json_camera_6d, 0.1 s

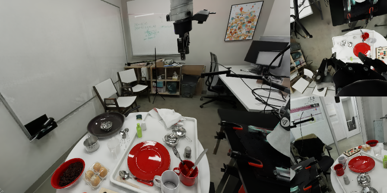R 201 -198 584, 27 80 53, -44 59 -67, 88. Camera 669, -8 -89 -44
{"arm": {"position": [0.201, -0.198, 0.584], "rotation": [0.857, 0.054, -0.513, -0.441, 0.592, -0.675], "gripper": 0.088}}

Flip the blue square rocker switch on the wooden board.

{"arm": {"position": [0.194, -0.186, 0.582], "rotation": [0.858, 0.055, -0.511, -0.442, 0.585, -0.680], "gripper": 0.048}}
